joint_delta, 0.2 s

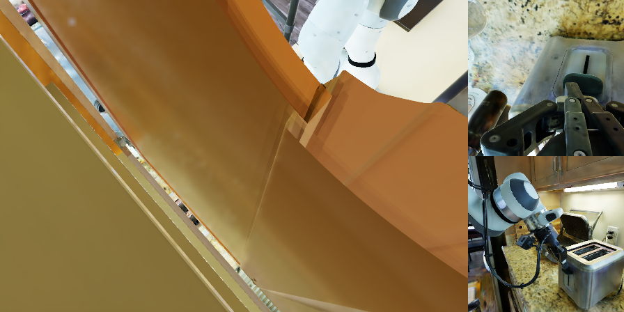R joints 14 -14 -17 -155 -59 156 51, 471 -35 428, 38 -31 -87, 12 95 -28, 1. Camera 705 218 1484, -25 -25 -93, -72 70 0

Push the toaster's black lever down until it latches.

R503510493500511525488499
